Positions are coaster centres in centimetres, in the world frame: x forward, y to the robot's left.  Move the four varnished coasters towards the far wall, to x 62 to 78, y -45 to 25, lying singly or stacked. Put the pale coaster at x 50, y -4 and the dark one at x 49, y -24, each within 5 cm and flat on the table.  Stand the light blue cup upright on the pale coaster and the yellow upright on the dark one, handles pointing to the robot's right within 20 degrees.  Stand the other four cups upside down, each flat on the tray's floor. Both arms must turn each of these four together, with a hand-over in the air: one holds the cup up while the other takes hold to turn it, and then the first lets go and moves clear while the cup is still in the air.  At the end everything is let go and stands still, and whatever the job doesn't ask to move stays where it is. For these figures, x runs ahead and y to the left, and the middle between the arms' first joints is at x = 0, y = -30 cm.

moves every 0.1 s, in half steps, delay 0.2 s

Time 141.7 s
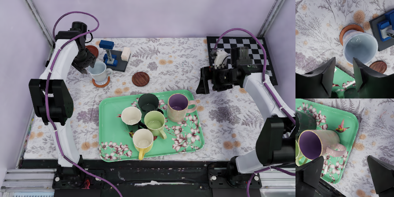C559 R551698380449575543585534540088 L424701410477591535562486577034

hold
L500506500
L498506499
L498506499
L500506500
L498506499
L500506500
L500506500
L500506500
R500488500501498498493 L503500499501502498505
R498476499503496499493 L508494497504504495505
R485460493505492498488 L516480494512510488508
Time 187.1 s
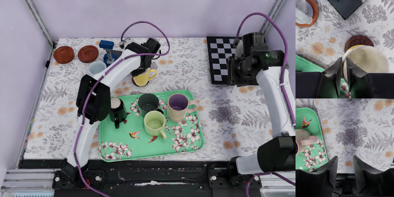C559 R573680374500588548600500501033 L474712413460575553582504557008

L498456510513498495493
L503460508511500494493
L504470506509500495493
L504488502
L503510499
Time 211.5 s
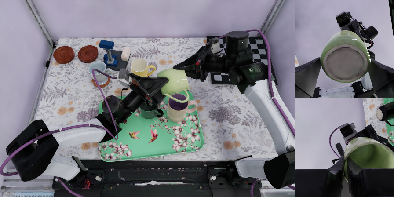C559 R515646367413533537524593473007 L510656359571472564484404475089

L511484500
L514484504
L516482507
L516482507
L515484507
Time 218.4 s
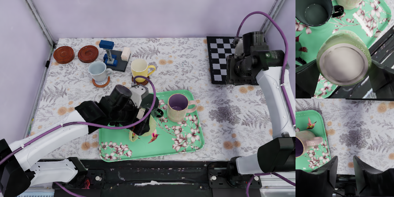C559 R571678374497586550600503501032 L486699342556574537572478434085

R509506495495500496500 L462560481499504537490
R505506494 L465562480496504533490
R502504495 L465564480492504532490
R500504496 L463566479492504532490
R500504496 L465570476491502529490
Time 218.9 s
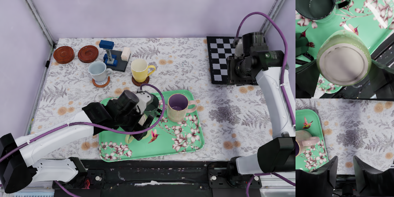C559 R573679374499587550600500501032 L483703341546580538571492431085

R500504496 L466570474490502526490
L468570475491502525490
L470564478490502522490
L474558480491502520490
L474552480491502520490
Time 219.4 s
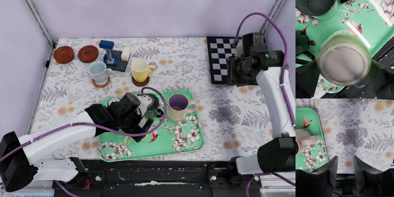C559 R573679374500587549600500501032 L482707341543582538571495430085

L474550480491502520490
L472550479491502520490
L470550478490502522490
L472546479491502520490
L479530484493500515490
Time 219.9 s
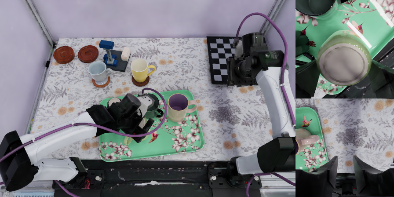C559 R573679373500587548600500501032 L482709341542583538571496430085

L485514489496500509490
L490504493
L493502497
L495500496
hold
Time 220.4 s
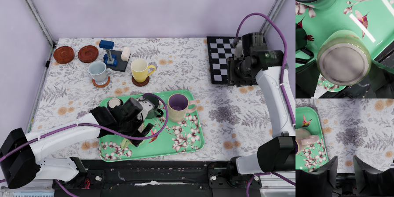C559 R573680373500588548600500501032 L479714339536587535571499429085

hold
hold
L502496501
L504496502
L504496502
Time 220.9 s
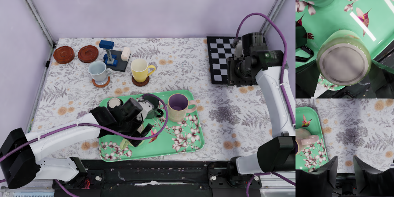C559 R573680373500588548600500501032 L478714338535587534571499429085

L502496501
L504496502
L504496502
L502504501
L502512501
L501524498
L499538497
L501540498
L504536502
L510524507502500495490
L512520508502500495490
L508514506
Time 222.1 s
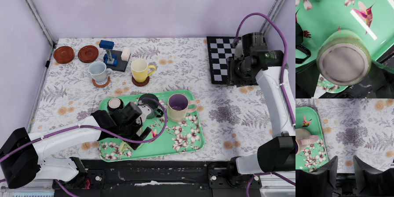C559 R573680374500588548600500501032 L477720337534588533571499429085

L506512505
L505510502
L505510502
L504510502501500498514
L504510502
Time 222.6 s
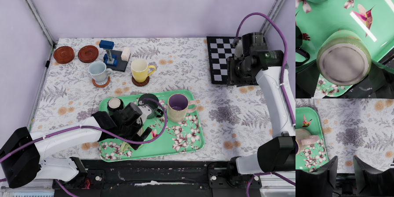C559 R573680374500588548600500501032 L478720338535587534571499429085

L502508501
L498508499
L492512494
L490512493496500505500
L492500494
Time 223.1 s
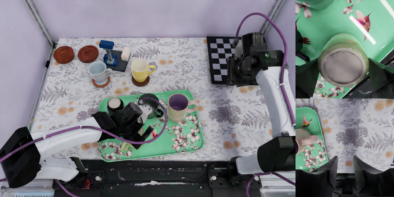C559 R573680374500588548600500501032 L479720339538585536571499429088

L494486495
L493458497
L495434498
L499406502
L503392503
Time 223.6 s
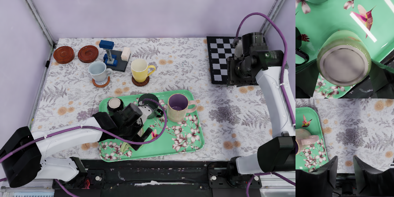C559 R573680374500588548600500501032 L478721338535587534571499429088

L496408498
L489430495
L486458492
L488472492
L493474497
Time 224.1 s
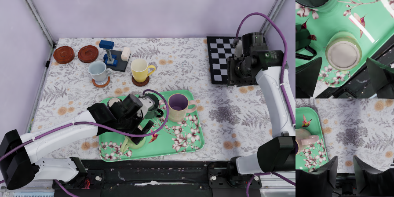C559 R573680374500588548600500501032 L479708339536586535571499429088

L496474500
L499472502
L501472503
L501474503
L499482502
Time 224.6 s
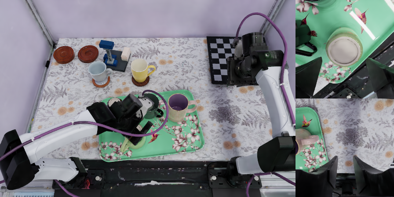C559 R573680374500588548600500501032 L478707338535588534571499429088

L498492499
hold
hold
hold
hold
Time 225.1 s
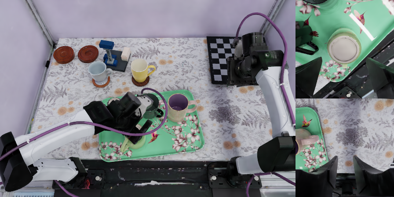C559 R573680374500588548600500501032 L478704338536587535571499429088

R497498503502500505506 L504488502500498500489
R493494506505500509506 L504474502501494498489
R486488511508502521509 L517458516503488499480
R481482518510504531505 L524454529503482499488
R479478521513506539508 L541468545502478501481
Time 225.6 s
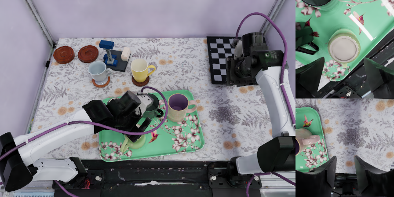C559 R572679374498587549600502502038 L479701338537586536571499429077

R474474523516504542505 L550488555501474503488
R470474522517502540500 L550504555500476504491
R469474521515502540506 L553510559501476503488
R468476517515502540506 L557510563502476501489
R469480515513502539500 L563508570505476498492
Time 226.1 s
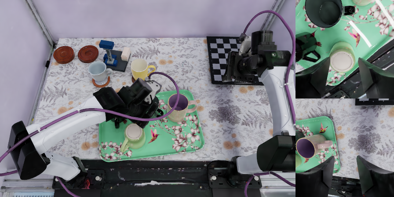C559 R569676378482582554598521500047 L488695347534585540577499436055

R476486509511502534500 L552508560505478498500
R475488506509502533505 L552510560506478496489
R475486506510502535505 L555508564506478496489
R474484508511502538500 L565506575507476494492
R479486508510500531500 L555510564506480496500
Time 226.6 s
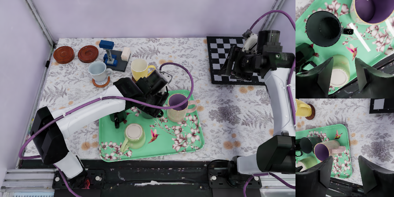C559 R565673381468573560592540500054 L498696357530585543583500444039

R476484509510500531505 L546512558505480498500
R476484509510500531505 L536510551505480498500
R479486508510500531500 L536506551505480498500
R482486505509502528500 L526512545504482500500
R485484504509500524500 L517516536503484503500
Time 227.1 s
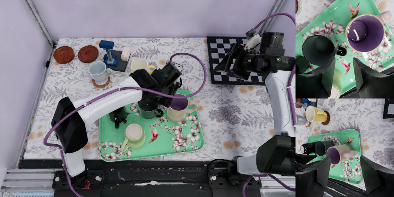C559 R562671384458564564584555501060 L510696367529583547587498450035

R484484502509500524500 L508516530501484503500
R486486502509500524500 L506514527501486503500
R486490502507500523500 L505514524501486503500
R486488502507500523500 L503514523500486504500
R488488501508500521500 L501514522500488504500
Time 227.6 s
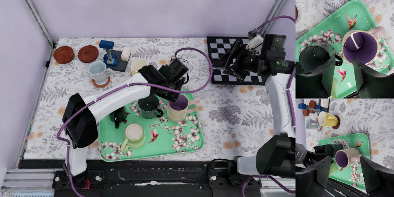C559 R560669386451555567576565503060 L515696372528582550589498454035

R488490501508500521500 L496516518500488504500
R489488500508500521500 L490518513500490504500
R492490499506500516500 L489516510500490504500
R495492496506500511500 L491514511500492504500
R496496494504500506500 L491514511500492504500
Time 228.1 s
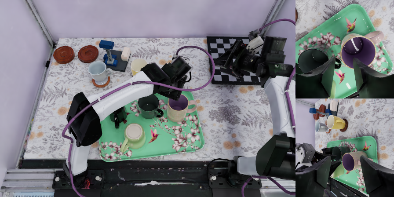C559 R558667388446548569569572504060 L517696373527582550590498455035

R498500490 L491514511500492504500
R500502491 L491514509501492503500
R500502491 L492510507501494503500
R500502491 L496504505
R500500496 L497504501
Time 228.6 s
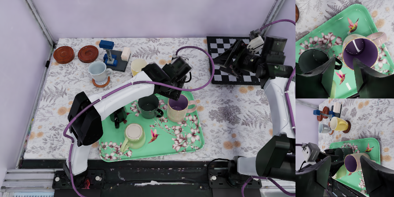C559 R557666388445545570567574505060 L516698374525582551591499458035

L500504500
L500504500
L500504500
L501504498
hold
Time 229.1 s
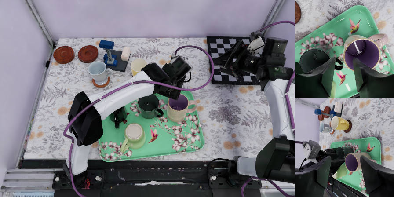C559 R557666387444544570566575506060 L516698375523582552591500459035

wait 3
L499512497
L499522497500498500500
L500540496
L502544496501496498500
L505536498
L508526501502496495500
L512518503505498494500
L512518503504498495500
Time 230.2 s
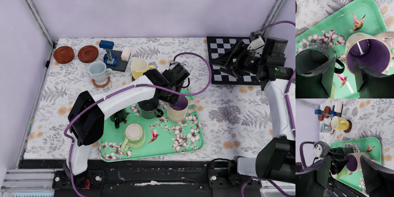C559 R557666387444544570566575506060 L514706374521584550592501460035

L509518500
L509516500
L507514499
L505516498
L505518498
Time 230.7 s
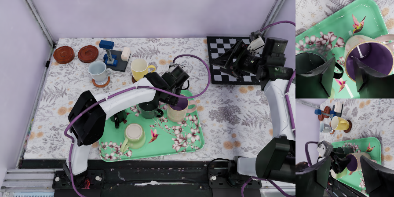C559 R557666387444544570566575506060 L515710374521583552592500461035

L506518496
L506514496
L508508497
L505504498
L505504498
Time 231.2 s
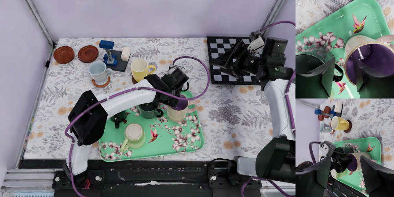C559 R557666387444544570566575506060 L515712374521583552592500462035

L503504497
L501504498
L502504496500500500466
L501502498500500500465
L502500496500500500477
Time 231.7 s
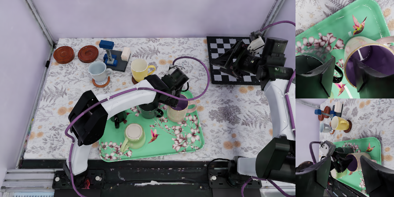C559 R557666387444544570566575506060 L515712375522582552593500462029

L501502494498502499494
L500502496498502499494
L500502496498502499494
L500502496
L500502496
L500502496
L500502496
L500502496
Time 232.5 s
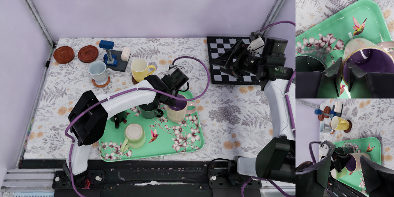C559 R557666387444544570566575506060 L515712375522582553593500463007

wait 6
L499488497
L499476497
L498448499
L498420499496500498494
L494396504492496490494
L500370520493492477494
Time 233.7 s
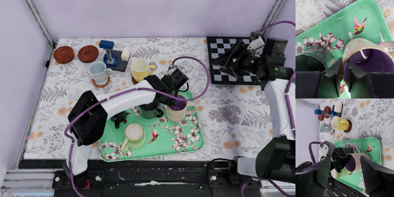C559 R557666387444544570566575506060 L514712374521583552593501462007

L503364537494486460494
L495370546491480452494
L488378547487476446494
L486372542485476441494
L496358538487478435494
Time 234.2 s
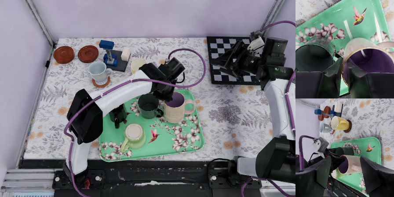C559 R557666387444544570566575506060 L511706373523589539593491465007

L508358530498484442494
L512352527498486440494
R493498501503500508507 L514350528497486437494
R486494502505500513507 L508348530493482433494
R486494502505500513510 L508356530499484443494
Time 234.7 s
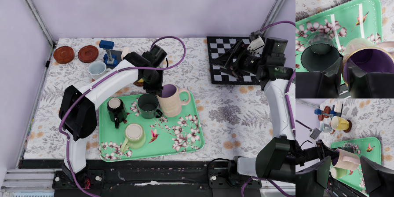C559 R557666387444544570566575505061 L505702377534590528594471481007

R471474507514500522505 L508352532498484440494
R473464506519498517500 L517360521505492450494
R460456506522496525500 L515354520501490444494
R465450504521494521505 L518360519507492450494
R452446505526494529505 L509350524503488444494
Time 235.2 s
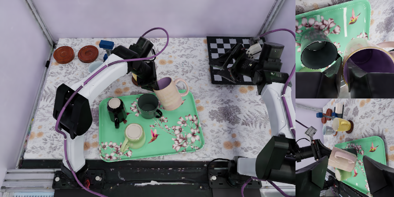C559 R556670388444542571559581499071 L502697380546586521589454496007

R460450502524494524500 L512356523509492451494
R451446502527496532500 L509350524504490443494
R462442503524496524505 L513356521509492449494
R453438503530496531505 L510348522504490443494
R464440502527496523500 L513356519511494450494
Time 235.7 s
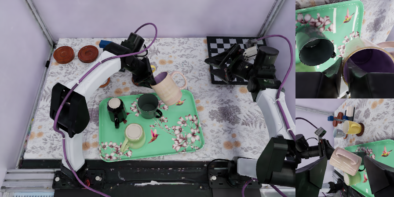C559 R551670389440530574547588502076 L500694382555582517582444508007

R453440501530498531500 L508350521506492443494
R448434503531500538505 L503346523502490437494
R457438503530500531505 L506352520506492442494
R458434505530504535500 L502348521504490438494
R476436509528506526500 L507362508509496449494
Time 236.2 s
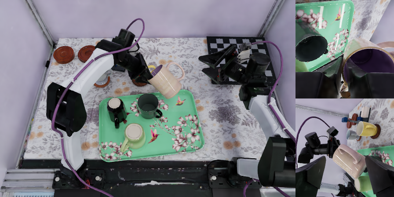C559 R543667390435515575530595507082 L497689385565575515572434521007

R471446511525506531500 L506360505505496445494
R467452509523504532505 L503360508504496447494
R465452509525504533500 L499360508503496444494
R476454505522506525500 L499364508509498451494
R483450503522506523500 L501368503512500455494
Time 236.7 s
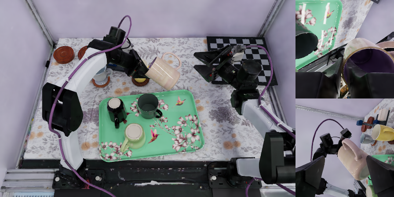C559 R537663391435499576514598514086 L496684388574566515559427534007

R486448502523506521500 L504368500513502456494
R484456502521506521500 L503368497513502456494
R482464501518504519500 L498368499513502456494
R487466499517504516500 L498370499516502459494
R487464499517504516500 L498368499517502462494
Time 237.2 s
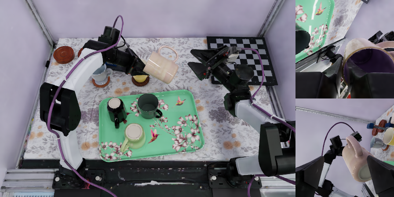C559 R533661393438487577503598519087 L495681390579559515549424543007

R487466499517504516500 L499370497517504462494
R488470497516504514500 L501372494518506464494
R494472495513504510500 L500376491522506466494
R499472493513504506500 L500382491523508469494
R499472493511502505500 L500384489524508471494
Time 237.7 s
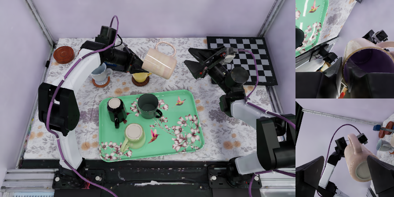C559 R531659393440480577496598522087 L494679391582554516542423548007

R497476492512502503500 L500382491526508472494
R497476492512502503500 L500384491526508472494
R497478492510502502500 L501388492525508474494
R498484495508500501500 L505406489521510479494
R502490496 L509436491514510484494
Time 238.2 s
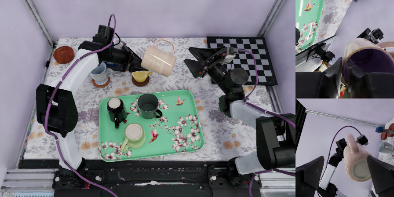C559 R530658393441477577494597524087 L493674391585550518538420546007

R502494496 L509468495506508492494
L505498498
L502514501
L501518503496498505494
L500518504496498505494
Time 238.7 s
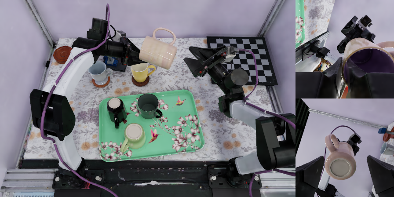C559 R530656393441474577494596527087 L494662390590540518531412536007

L500518504496498505494
L500518504496498505494
L500518504
L500516504
L499516506
L499514506
L499512506
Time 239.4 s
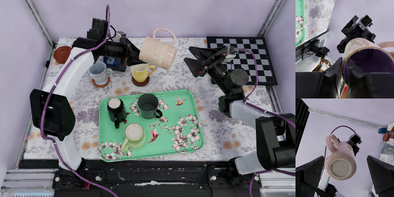C559 R530656393441474577494596527087 L494662390590540517532413537007

L499510506
L500504504
R492494503
R485488504499496497500
R468478512500494496500
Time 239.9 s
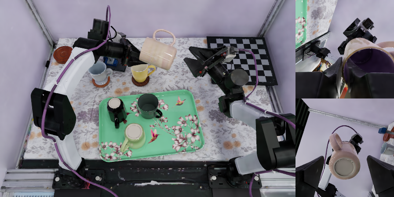C559 R530656393441474577494596528087 L494664391589542518533414539007

R452466520500492496500
R438458527504494495500
R432470535
R442494542497504497500
R454506545493508497500
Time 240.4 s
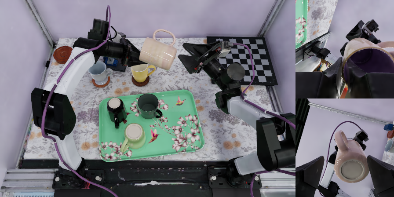C559 R523650392437473573493595529087 L494664391589542518533414539007

R468502532496506498500
R482494525
R489494515
R490494508
R486498496
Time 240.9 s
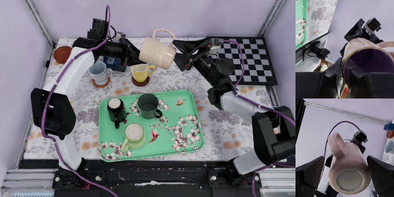C559 R516651396437476574495596526087 L493664391589542519533414538007

R481502483
R479506469
R478504457
R482498457
R488494464506504501500
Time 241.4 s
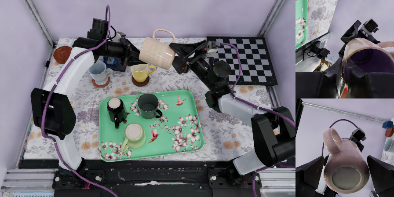C559 R513654393437478574495597525087 L493664391589542518533414538007

R494490475506504501500
R495490482506506501500
R494488489505506502500
R493488490505504502500
R491486496505504502500
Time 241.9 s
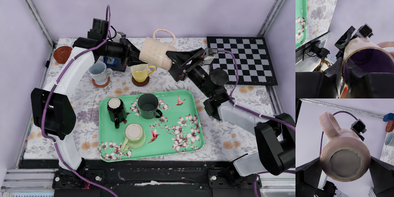C559 R510655387436479574496597524088 L494664390589541518533414538007

R489484504505504502500
R486482507505504502500
R484482511505504502500
R484480512505502502500
R485480513507502503500
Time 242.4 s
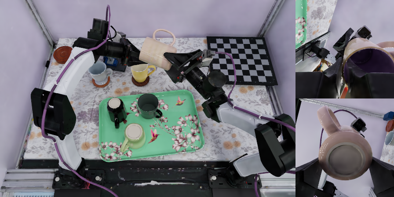C559 R508656385437479574496597524088 L494664391589542518533414538007

R489478515507502503500
R493478515507504503500
R496478514507504503500
R496478514507504503500
R496478514507504503500
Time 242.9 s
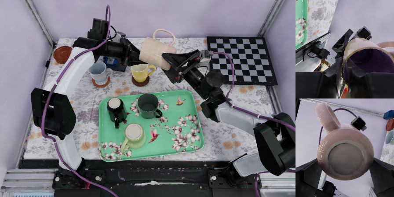C559 R507656385436479574496597524088 L493664391589542519533414538007

R497478512507504503460
R499480506505504502460
R501480503505502502460 L500502496
R501482503505502502460 L501502494
R501482503505502502460 L501504494
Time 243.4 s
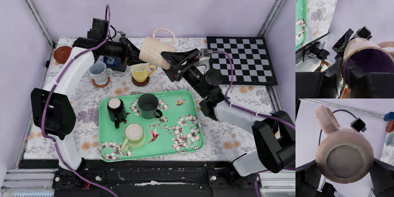C559 R506656387437479574497597525086 L493663391589541519532413537007

R502484501 L501504494
R503486499 L501504492
R503486499 L501506492
R503486499 L501504492
R503486499 L501506492
R503486499 L501504492
R503486499 L501504492
R503488499 L501506492
R503488499 L501504494
R503488499 L501504494
R503488499 L501504494
R503488499 L501504494
R503488499 L501504494
R503488499 L501504494
R503488499 L501504494496502500528
R503488499 L501504494496502500528
R503488499 L500504496498500499525
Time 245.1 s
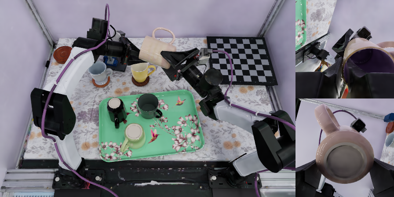C559 R506655387437478575497597526086 L493663392589541520532413537008

L495502511506496501500
R502502496 L493502515506496501500
R502502496 L493502515506496501500
R500502496 L494502513506496501500
R500502496 L488500512506496501500
R500504496 L483498510506496501500
